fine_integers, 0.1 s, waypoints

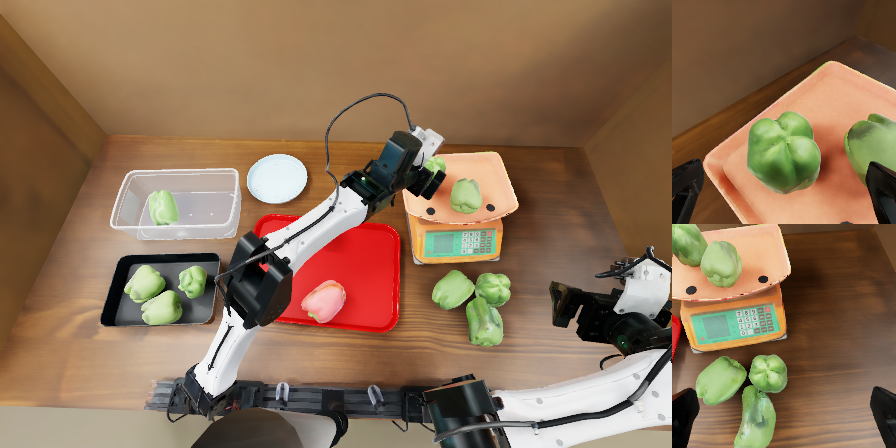R 169 -420 312, 76 -7 -64, -10 -100 -1, 95. L 493 -201 238, 66 -61 -44, -68 -74 0, 93. Camera -4 -12 845, 48 2 -88, 3 -100 0
16945,-41987,31155,28157,-1398,13103,9512,49251,-20051,23791,22211,-8613,13822,9274

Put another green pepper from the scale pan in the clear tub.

17020,-41908,31100,28196,-1347,12992,9600,51277,-21963,19709,22284,-8705,13772,9402
